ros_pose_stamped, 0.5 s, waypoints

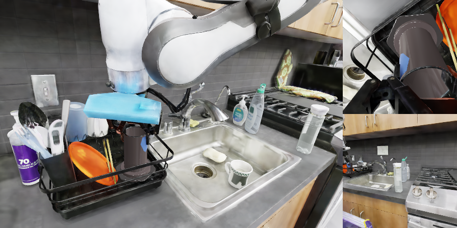R 508 401 154, 21 -16 -96, 63 78 0, 63. Camera 100 576 408, 76 -53 -37, -54 -84 8
pose: {position: {x: 0.5081, y: 0.4010, z: 0.1540}, orientation: {x: 0.331, y: 0.934, z: -0.043, w: 0.126}}
gripper: {position: 0.0627}

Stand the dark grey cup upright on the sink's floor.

pose: {position: {x: 0.5021, y: 0.4023, z: 0.1833}, orientation: {x: 0.330, y: 0.935, z: -0.046, w: 0.123}}
gripper: {position: 0.0229}
